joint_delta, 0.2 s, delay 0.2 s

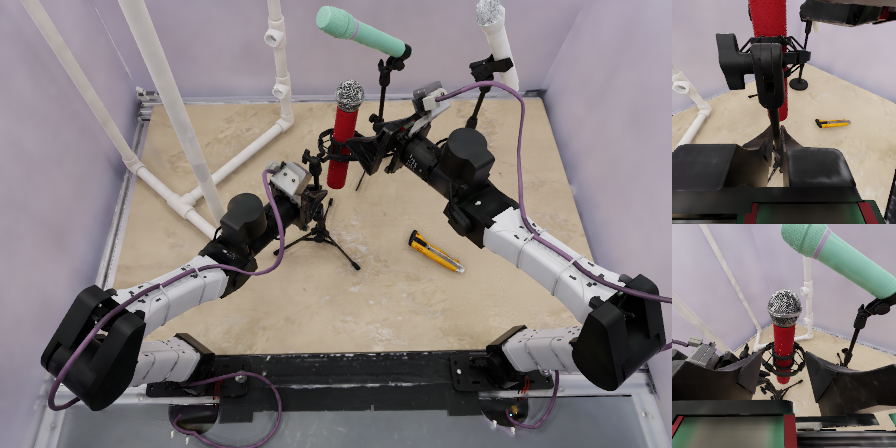R joints 32 74 57 20 -12 15, 351 -34 336, 72 69 4, 68 -69 -26, 69. L joints -35 71 31 37 7 -1, 316 53 210, 73 -68 -6, -68 -73 2, 9. Camera -176 29 964, 48 -1 -88, -2 -100 0

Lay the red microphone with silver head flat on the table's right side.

R506544537508505499501 L500500500500500500491
